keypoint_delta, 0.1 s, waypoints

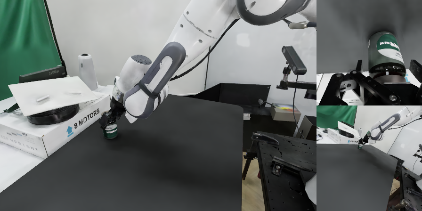R -208 441 684, -44 87 22, -46 0 -89, 84. Camera 508, 0 46 89, 100 0 0

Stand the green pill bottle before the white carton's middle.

R506484496499498501500499500
